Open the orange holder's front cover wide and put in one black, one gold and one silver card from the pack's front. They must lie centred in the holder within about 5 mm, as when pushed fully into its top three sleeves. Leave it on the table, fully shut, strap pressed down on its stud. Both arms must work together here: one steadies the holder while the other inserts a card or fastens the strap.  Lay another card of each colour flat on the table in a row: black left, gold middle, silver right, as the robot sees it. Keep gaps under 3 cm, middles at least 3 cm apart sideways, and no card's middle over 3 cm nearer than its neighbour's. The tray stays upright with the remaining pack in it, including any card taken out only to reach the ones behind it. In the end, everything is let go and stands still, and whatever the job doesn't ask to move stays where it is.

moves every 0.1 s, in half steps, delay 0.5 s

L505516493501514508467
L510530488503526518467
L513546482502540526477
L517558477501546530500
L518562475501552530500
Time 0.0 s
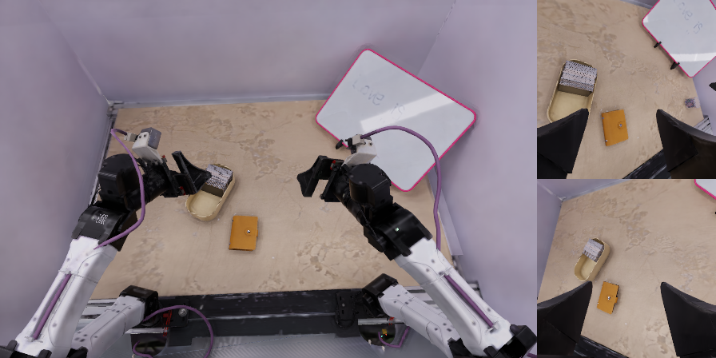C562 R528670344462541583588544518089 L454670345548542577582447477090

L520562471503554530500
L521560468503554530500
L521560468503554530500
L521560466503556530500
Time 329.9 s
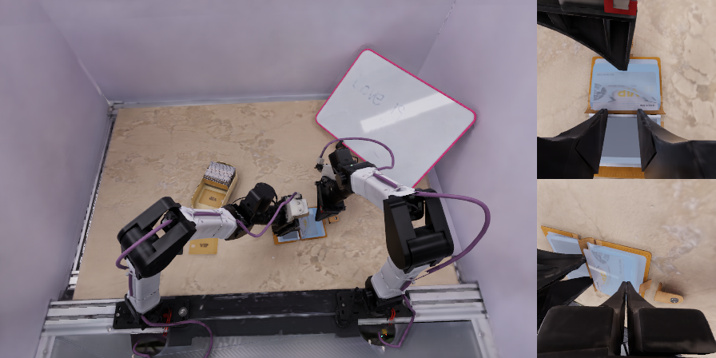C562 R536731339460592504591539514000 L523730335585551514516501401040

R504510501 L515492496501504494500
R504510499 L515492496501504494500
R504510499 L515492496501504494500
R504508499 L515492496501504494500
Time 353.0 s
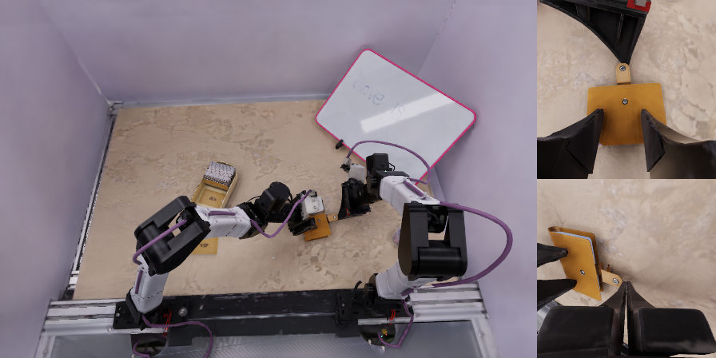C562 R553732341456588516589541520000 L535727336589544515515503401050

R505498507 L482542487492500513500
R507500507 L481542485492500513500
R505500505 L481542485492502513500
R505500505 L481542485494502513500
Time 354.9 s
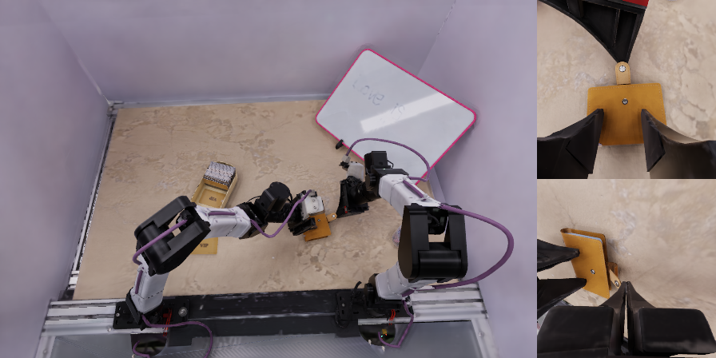C562 R551729341455588516589543518000 L535727336589544515515503401050

R493498495 L482542487492500513500
R487496492 L482542487492500513500
R478492491 L482542487492500513500
R472490488 L481542485492500513500
R465490485 L481542485492502513500
R461490484494502503500 L481542485494502513500
R457494483494504503500 L481542485494502513500
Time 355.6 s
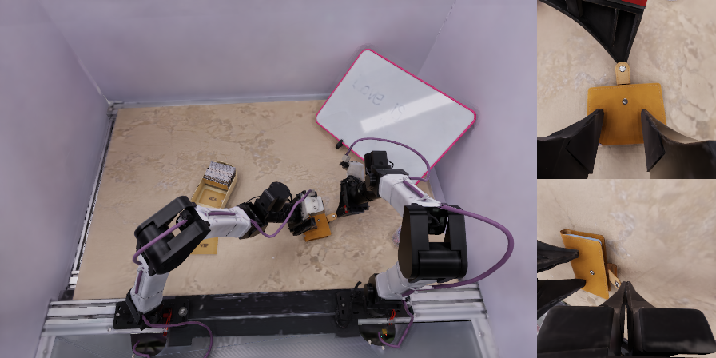C562 R551729342455588516589542519000 L535727336589544515515503401050

R455496483494504503500 L482544487492500513500
R463500484494506501500 L482542487492500513500
R467504485492506501500 L482542487492500513500
R471508484492506501500 L481542485492500513500
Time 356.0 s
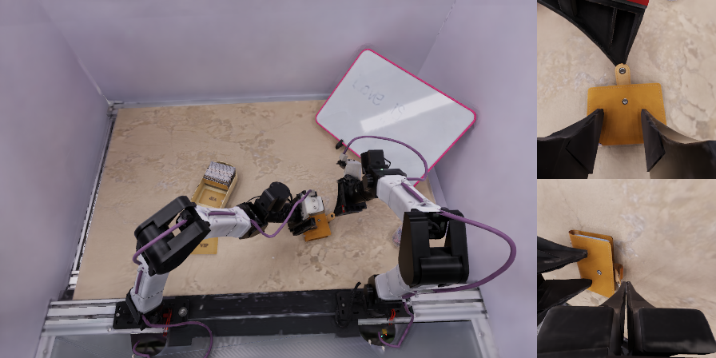C562 R549727342455588518589541521000 L535727336589544515515503401050

R469508485492504503500 L481542485494500513500
R467508483495504505500 L481542485492502513500
R467510483495504505500 L481542485492502513500
R467512483495504505500 L481542485492502513500
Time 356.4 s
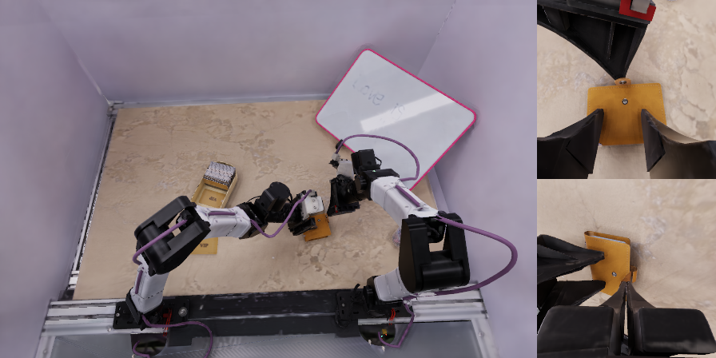C562 R544725341456588518589541521000 L535727336589544515515503401050

R469514485493502505500 L481542485492500513500
R475512486493504505500 L482544487492500513500
R479510485493504505500 L482542487492500513500
R485512484493502505500 L481542485492502513500
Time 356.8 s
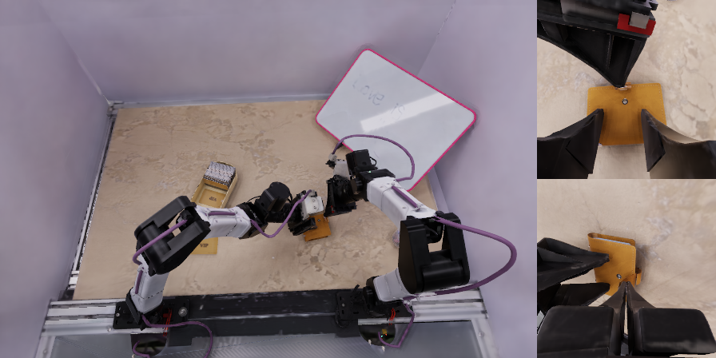C562 R541725341457588518590540520000 L535727336589544515515503401050

R489512482491502506500 L481542485492502513500
R489512482490502504500 L481542485492500513500
R489512482490502504500 L482544487492500513500
R491512481492500503500 L482542487492500513500
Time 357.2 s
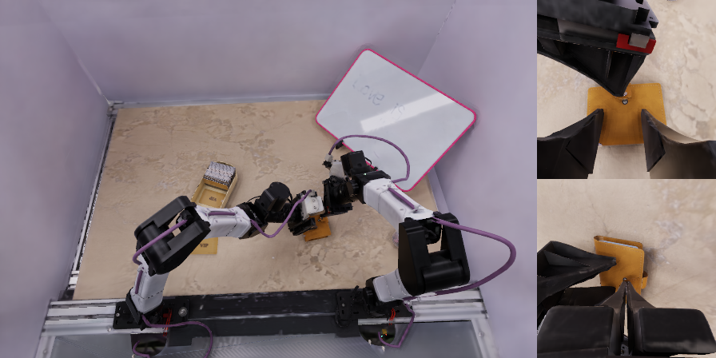C562 R539726341457588519590540520000 L535727336589544515515503401050

R494508487494500503500 L481542485492502513500
R497506494 L481542485492502513500
L481542485492500513500
L482542487492500513500
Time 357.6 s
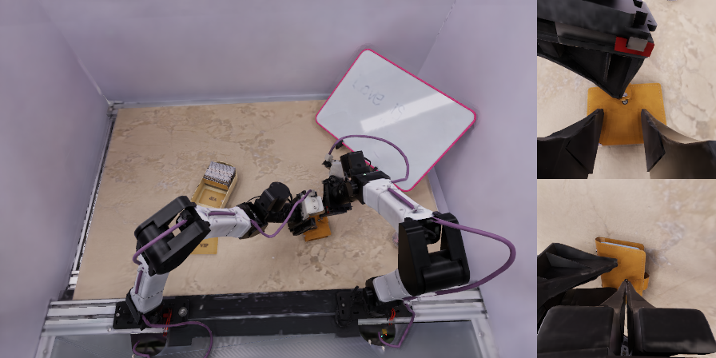C562 R538726340456588519589541519000 L535727336589544515515503401050

L482544487492500513500
L481542485494502513500
R500506498 L481542485492502513500
R498506498 L481542485492500513500
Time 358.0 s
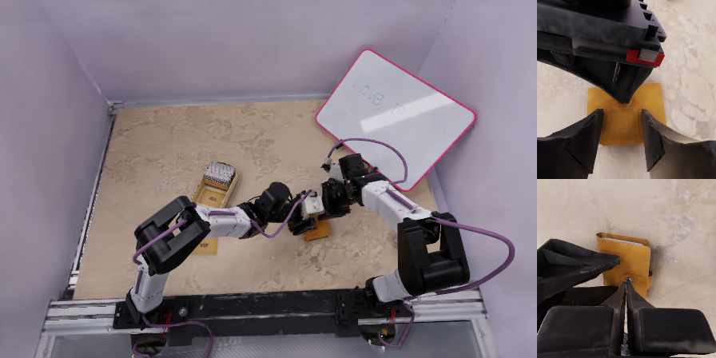C562 R537727339455588517589542518000 L535727336589544515515503401050

R498512498 L482542487492500513500
R499516496 L482542487492500513500
R501516496 L481542485492502513500
R501518496 L481542485492502513500
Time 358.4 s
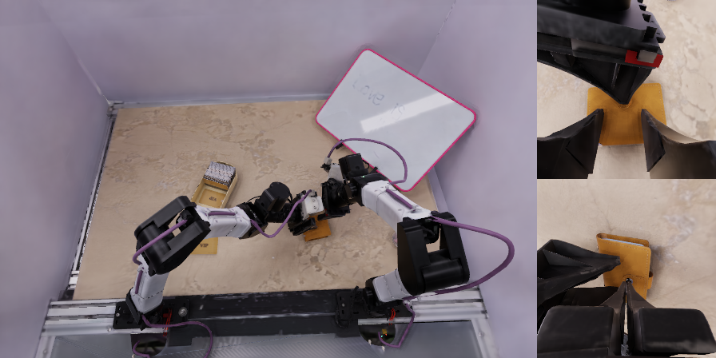C562 R537727339455588517589542518000 L535727336589544515515503401050

R503524495 L481542485492502513500
R503528495 L482542487492500513500
R503528495 L482542487492500513500
R503526495 L482542487492500513500
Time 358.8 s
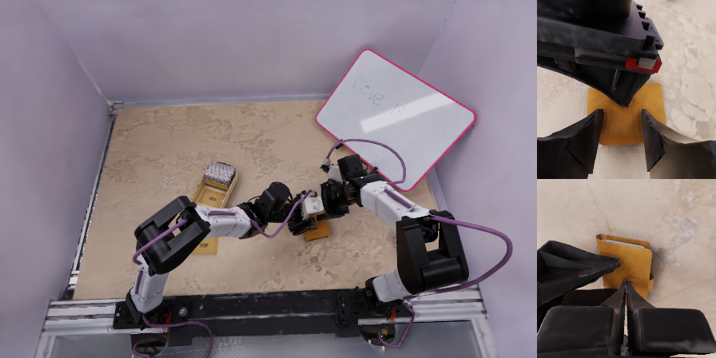C562 R536728339455587517589543518000 L535727336589544515515503401050

R503528495 L481542485492500513500
R503528495 L481542485492500513500
R503528495 L481542485492502513500
R503526495 L481542485494502513500
R503528495 L481542485492502513500
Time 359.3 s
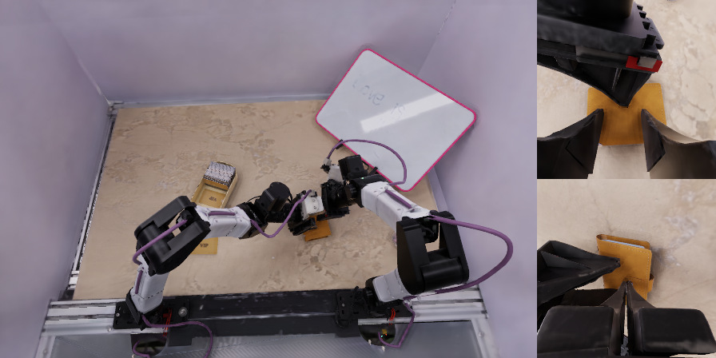C562 R537728339454587517588543518000 L535727336589544515515503401050

R503528495 L482542487492500513500
R503528495 L482542487492500513500
R503526495 L482542487492500513500
R504506497 L481542485492500513500
R502484500 L481542485492502513500
R506462501 L481542485492502513500
R508440501 L481542485492502513500
R509442503 L482542487492500513500
R507452505 L482542487492500513500
R506470501 L482542487492500513500
R506480499 L481542485492500513500
R505480503 L481542485492500513500
R505480505 L481542485492502513500
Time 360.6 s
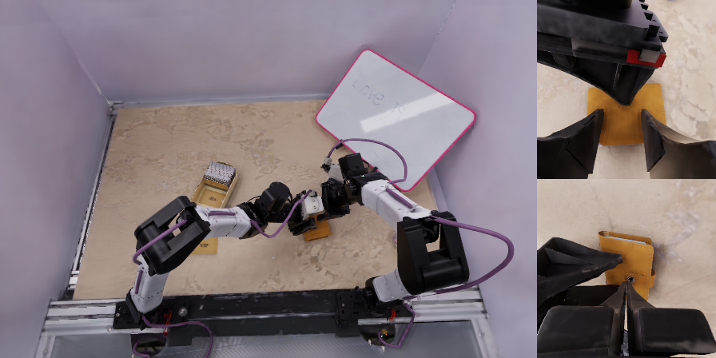C562 R536724338454587515588544517000 L535727336589544515515503401050

R503480508 L481542485494502513500
R504484510506500499500 L481542485492502513500
R503492506 L482542487492500513500
R504500501 L481542485492500513500
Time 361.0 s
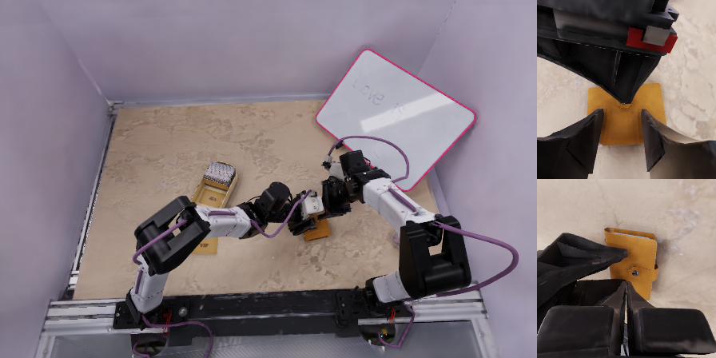C562 R537723337454588514588544517000 L535727336589544515515503401050

R504504499 L482542487492500513500
R504502501 L482542487492500513500
L481542485492502513500
L481542485492502513500
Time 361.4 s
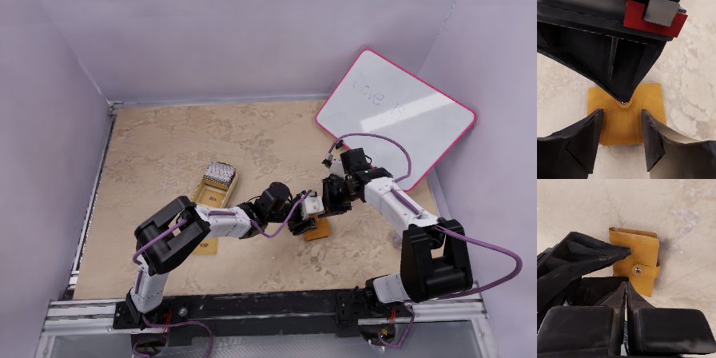C562 R536720338454587516588543518000 L535727336589544515515503401050

L481542485492500513500
R511472502513502490500 L482526487492500513500
R521440505525506480500 L482510489492500513500
R531418493536508472500 L482494489494502513500
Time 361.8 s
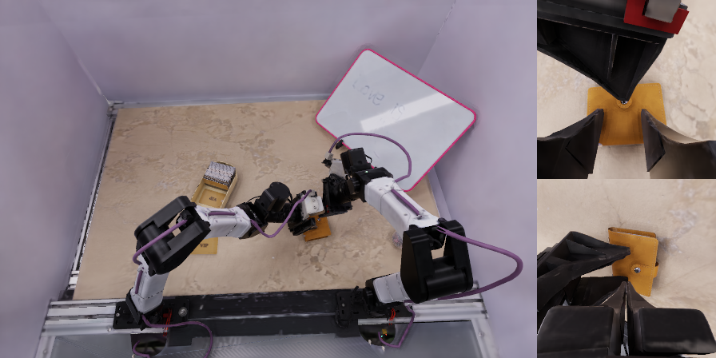C562 R537720338454588516589543518000 L535727336589544515515503401050

R536408482540510469500 L482480489494502513500
R529438477526508474500 L482478489494500511500
R535452468520512473500 L484480490495500509500
R537458466520516471500 L489480494497502507500
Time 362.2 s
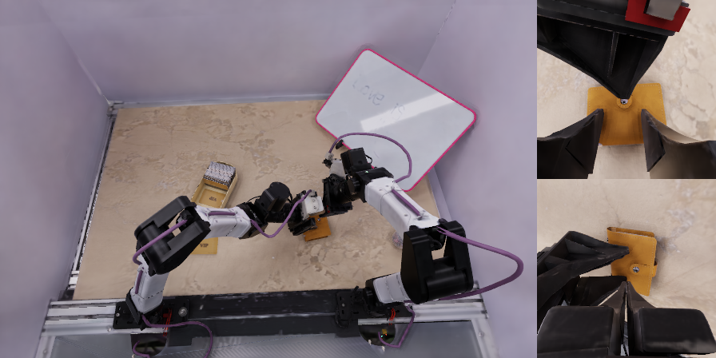C562 R538719338457588518590540519000 L535727336589544515515503401050

R531466469516514475500 L491480495
R535450466525516476500 L470456503508504511500
R541444465528518471500 L447432510515508518500
R535460476521516476500 L432416519526512526500
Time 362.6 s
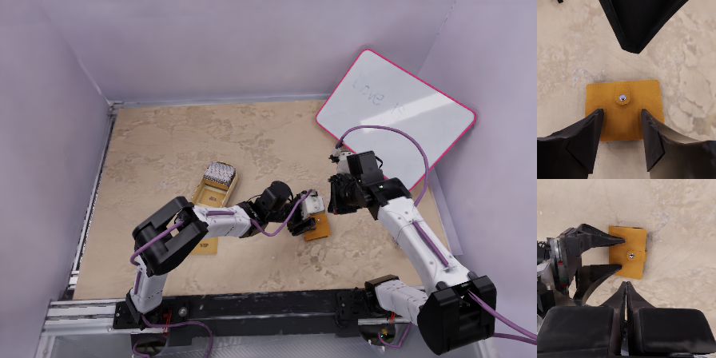C562 R542705336467586539594525525000 L534727335587547514515501401050

R525474490514514486500 L432398531539514526500
R519496505503516491500 L434386545547514525500
R511506508499514494500 L435384551550516524500
R506506509497510496500 L429392552551516526500
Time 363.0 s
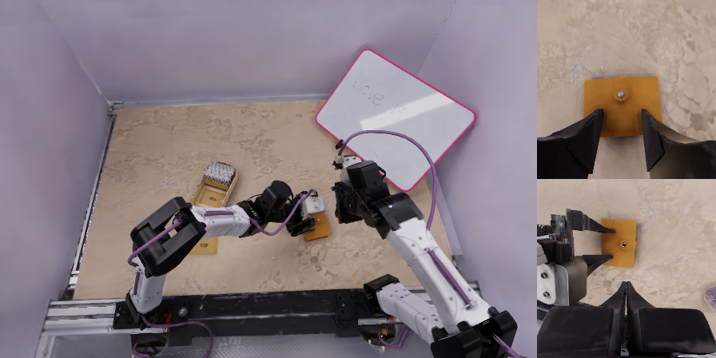C562 R546696329480584551596508525000 L531727333584554512514500401050

R502502510500508500500 L423398553549516527500
R499502508500506500500 L415412554549516529500
R497498507 L410418557549516529500
R497496507 L433432549539512518500
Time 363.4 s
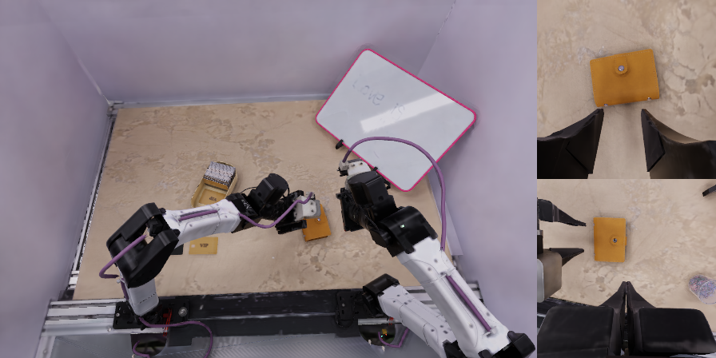C562 R548692327484580557597502524000 L522719334576564512505513401050

R497496505 L433440549539514516500
R496498503 L430448554541514516500
R496498503 L443450550538512512500
L433456549541512514500
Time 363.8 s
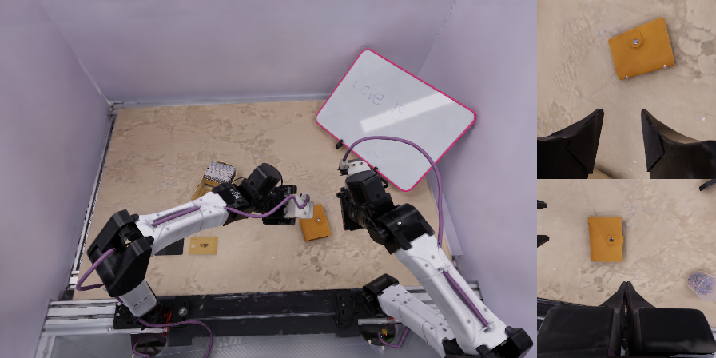C562 R549693327488581557598500521000 L511711338566573518493530405050

L424466546541514518500
L434472541535512515500
L429468548537512516500
L427466552541512518500
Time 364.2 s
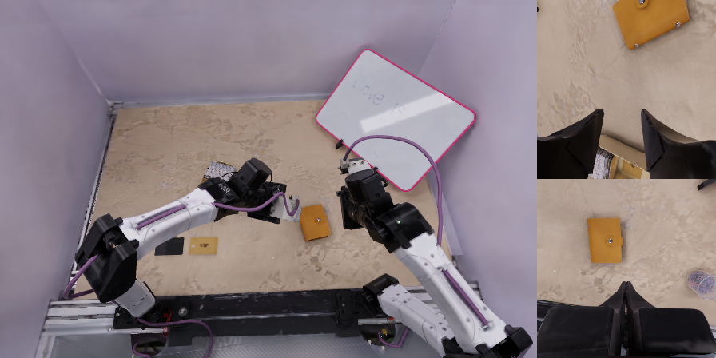C562 R549693328488581557598500519000 L501708342557578524482541411050

L438466544537512514500
L431466547539512516500
L430460554543514517500
L439462550539512514500
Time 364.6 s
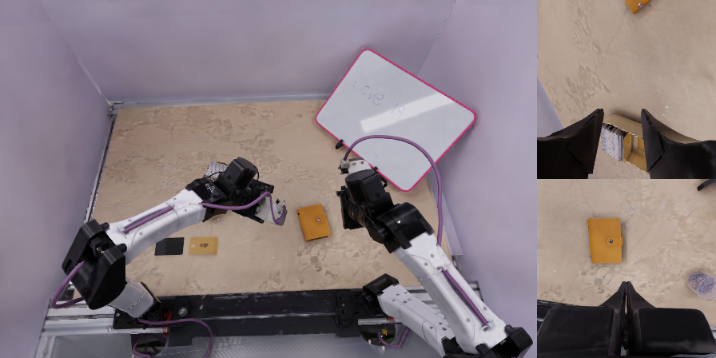C562 R549693328488581557598501519000 L490708346550581531471549418050

L434460555541512514500
L434458559542512512500
L440460554538510510500
L444470553531508505500
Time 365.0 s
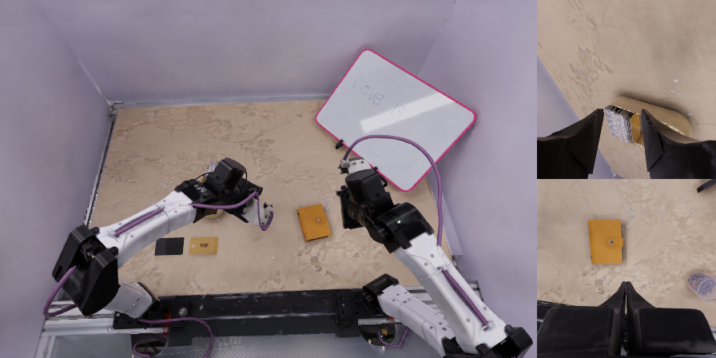C562 R549692328488581558598501519000 L480709349542583537460553425050

L456474552526506498500
L457484547521506495500
L466484540519506491500
L481478535518508489500
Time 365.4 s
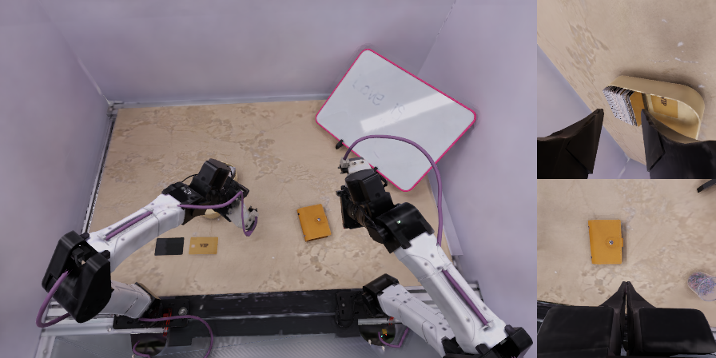C562 R549692328488581558598501519000 L469711353535583543450556433050

L497472531518506489500
L500474528517506489500
L500476528517504489500
L496482527515504490500
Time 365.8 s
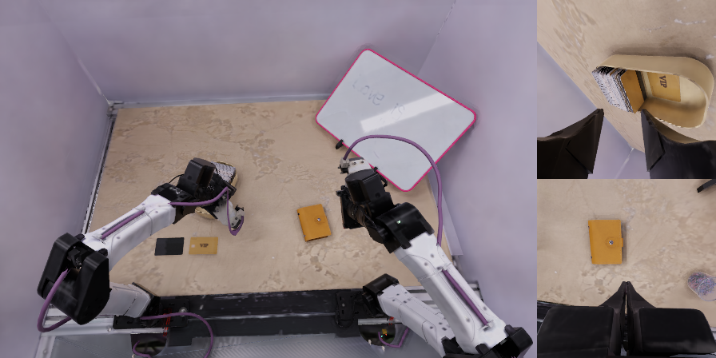C562 R549692328488581558598501519000 L459713357531583547447556436050

L494486527515502490500
L496486527513504490500
L498488527513504490500
L500486526513504490500
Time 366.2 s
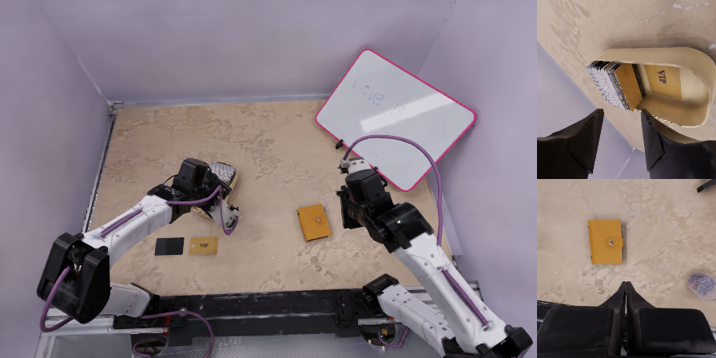C562 R549692328488581558598501519000 L456714358532582548446557438050

L502486524511502492500
L503484522511502492500
L505482521511502492500
L505480521511502492500
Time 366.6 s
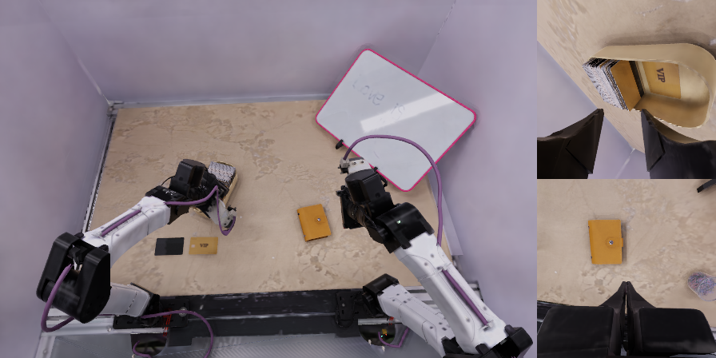C562 R549692328488581558598501519000 L455716359533581548446558439050

L505482519511502492500
L503484518509502493500
L502488512505502495500
L503492506
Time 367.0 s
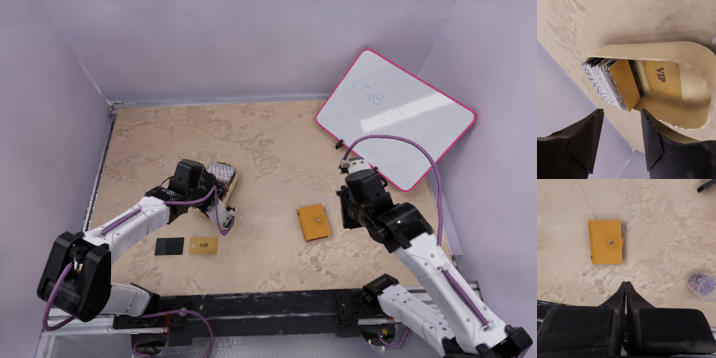C562 R549692328488581558598501519000 L454716360533581549446559439050

L502494502
L502496502
hold
hold
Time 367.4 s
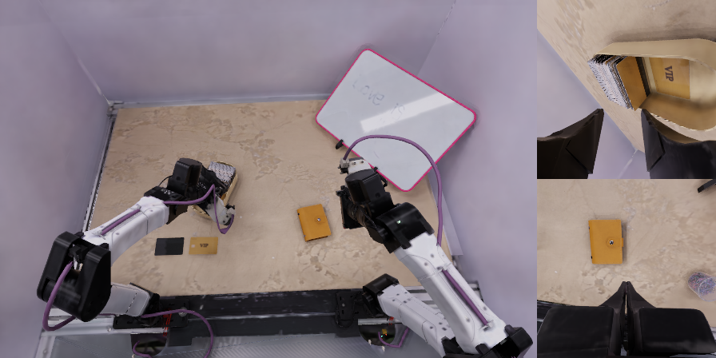C562 R549692328488581558598501520000 L455715362535578551447562442050

hold
hold
hold
hold
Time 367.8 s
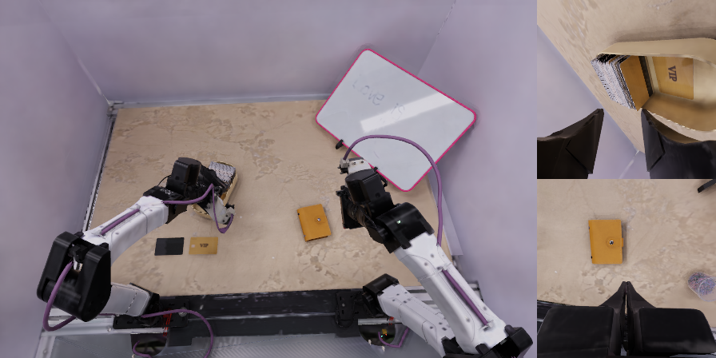C562 R549692328488581558598501520000 L455714362537578552447563443050

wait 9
L491502481485500508494
L483502466472502517494
L474502453461502522487
L468512440452504528487
L462528425445504533487
L457536418441504536487
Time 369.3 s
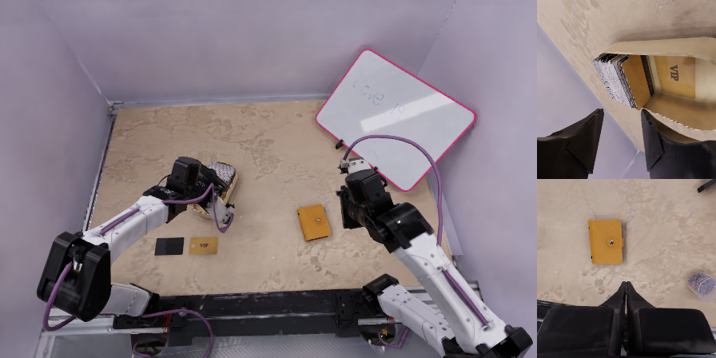C562 R549692328488581558598501520000 L455714362536578551447563443049

L456540414439504536487
L456538416441506536487
L462548425441506536488
L465558433441506536490
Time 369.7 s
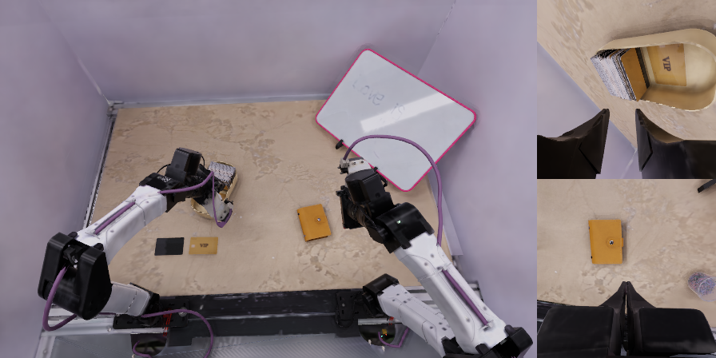C562 R549692328488581558598501520000 L454710360532586540443551436033

L473576448456506529492
L479588457471506521495
L475564457484506513500
L473542460491504509500
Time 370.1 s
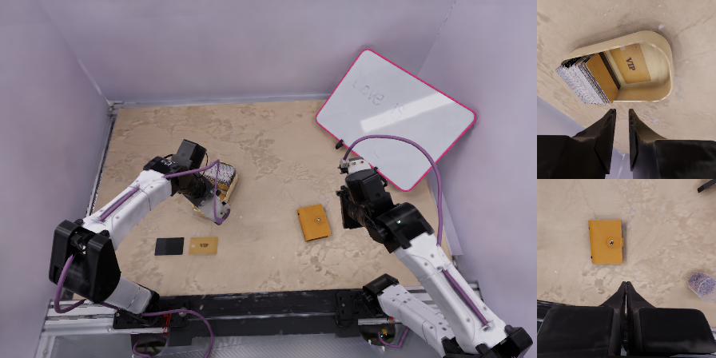C562 R549692328488581558598501520000 L449714352518597514436523426013

L475524470495504507500
L474512478497504505500
L475506480
L473502480
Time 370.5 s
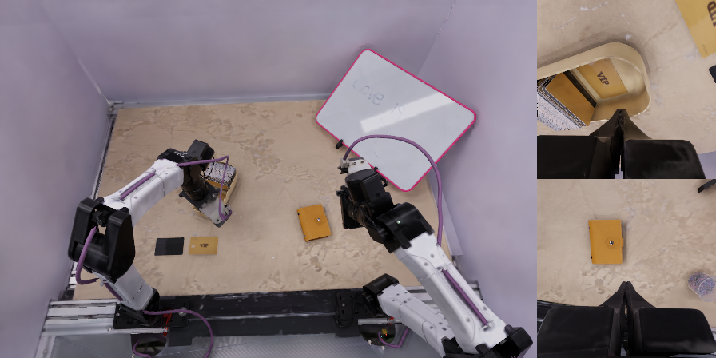C562 R549692328488581558598501520000 L447723348510600499435505424000

L472500478
L474498478
L474498478
L472500476
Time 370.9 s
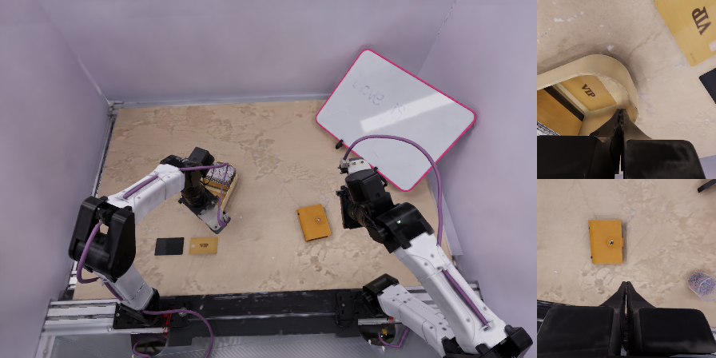C562 R549692328488581558598501520000 L445727345508600496434502425000

L476502474
L478504473497500505500
L490502475495500505500
L497500478495500505500
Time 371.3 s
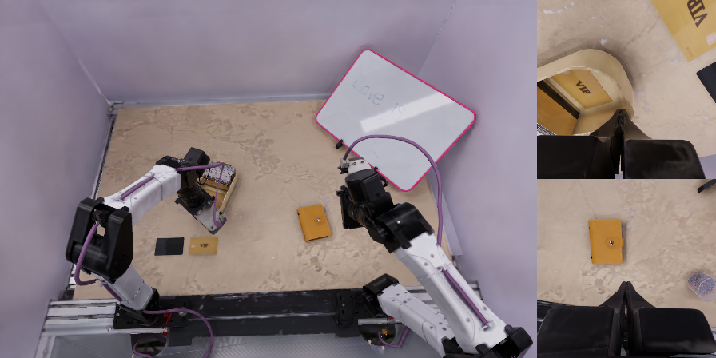C562 R549692328488581558598501520000 L443727345508600496433503425000

L496466476495500505500
L494430477495500505500
L496412485508500499540
L500406490521500491540
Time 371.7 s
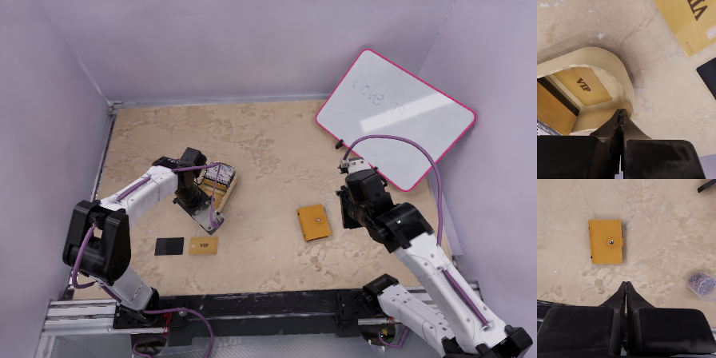C562 R549692328488581558598501520000 L441726345509600498433504426000

L502420488530500483540
L504434489535500478512
L512456498536502474507
L519464515538502472500
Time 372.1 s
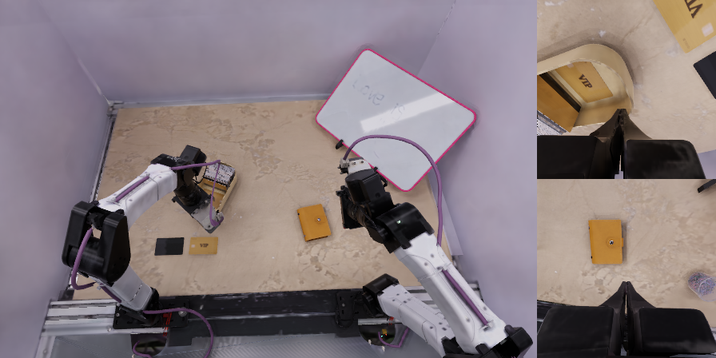C562 R549692328488581558598501520000 L442722346509600498433505426005

L531478540542504469500
L541490556546504468500
L542514558544504471500
L537522555540504473500
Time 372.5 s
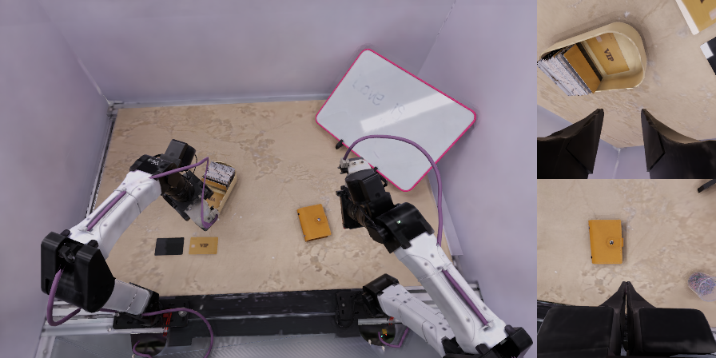C562 R549692328488581558598501520000 L442708347517597516434523428050

L532520550539502476500
L527506540531502481500
L521504531524502484500
L516504522517500489500
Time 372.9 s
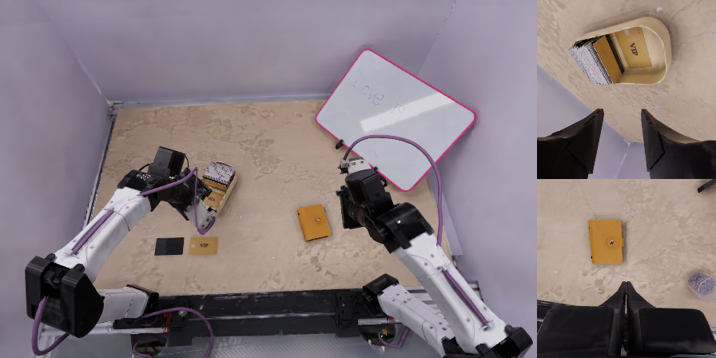C562 R549692328488581558598501520000 L445705351529590534438544435050

L510514513509500491500
L507526505503500493500
L506532501
L504536499
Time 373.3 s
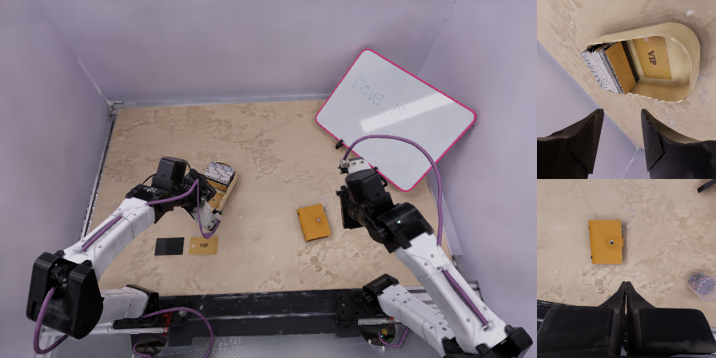C562 R549692328488581558598501520000 L449710356536582545441557443050

L504534497
L503528495
L503522495
L501520494
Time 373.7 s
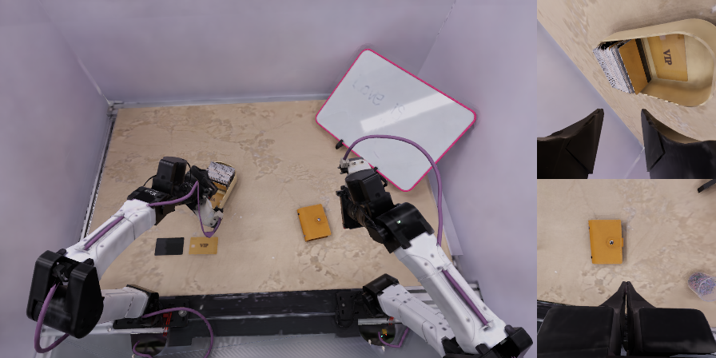C562 R549692328488581558598501520000 L450709359539578550443563447050

L501520492
L501520492
L500522490
L501518492
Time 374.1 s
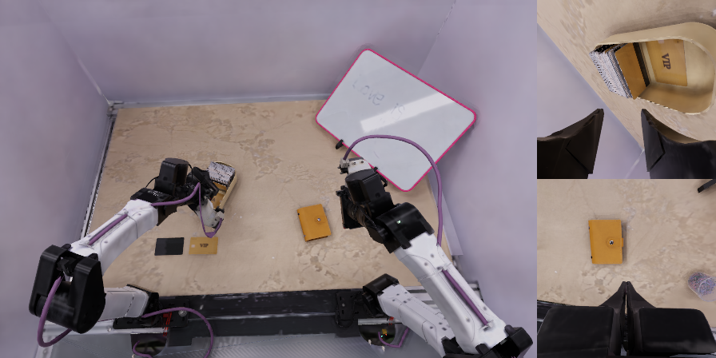C562 R549692328488581558598501520000 L450712360539577550443563447050

L501510496
hold
hold
hold
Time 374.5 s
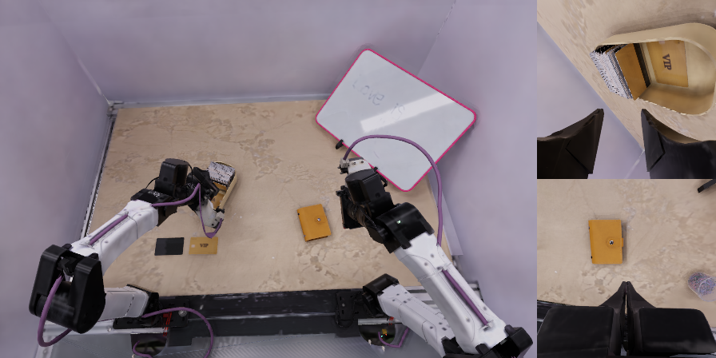C562 R549692328488581558598501520000 L451713359539577550443563447050

hold
hold
L507500509500496502500
L517500520500490500500
